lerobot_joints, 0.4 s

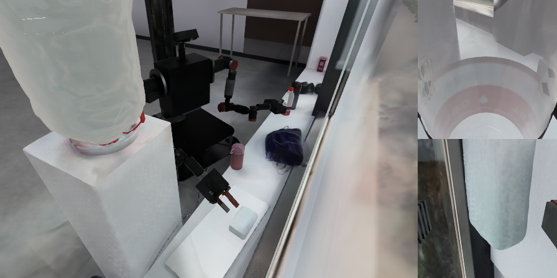R joints 148 -92 -70 -55 10 56 58, 748 -312 480, 85 18 -50, -49 -10 -87, 70. L joints -89 -97 106 -107 87 90 -72, 396 597 471, 28 94 -17, 96 -29 0, 61. Camera 1113 -736 1239, -61 51 -60, 64 76 0
{"right_j1.pos": 147.8, "right_j2.pos": -91.7, "right_j3.pos": -69.9, "right_j4.pos": -54.6, "right_j5.pos": 10.3, "right_j6.pos": 56.3, "right_j7.pos": 58.1, "right_grip.pos": 100, "left_j1.pos": -89.2, "left_j2.pos": -97.4, "left_j3.pos": 106.1, "left_j4.pos": -107.0, "left_j5.pos": 87.4, "left_j6.pos": 89.8, "left_j7.pos": -71.5, "left_grip.pos": 88}

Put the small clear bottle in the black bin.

{"right_j1.pos": 147.8, "right_j2.pos": -91.7, "right_j3.pos": -69.9, "right_j4.pos": -54.6, "right_j5.pos": 10.3, "right_j6.pos": 56.3, "right_j7.pos": 58.1, "right_grip.pos": 99, "left_j1.pos": -90.9, "left_j2.pos": -97.6, "left_j3.pos": 106.4, "left_j4.pos": -109.6, "left_j5.pos": 87.7, "left_j6.pos": 90.7, "left_j7.pos": -67.3, "left_grip.pos": 65}
